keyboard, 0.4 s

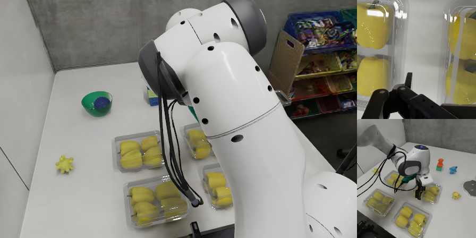R 156 753 720, 4 99 -10, -32 10 94, 87. Camera 860, 0 66 75, 100 0 0

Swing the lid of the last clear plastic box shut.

> a25 r63 s23 i3 j1
